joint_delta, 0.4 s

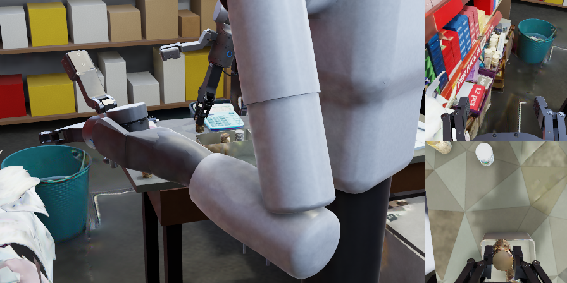R joints 70 42 -85 -82 47 58 29, 494 -172 99, 18 26 -95, 81 -58 0, 21. L joints 22 8 -3 -120 -8 24 -7, 464 215 178, 94 -16 -29, -16 -99 2, 72. Camera -447 791 569, 63 -68 -37, -73 -68 0

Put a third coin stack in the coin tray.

R485525479517482448516486
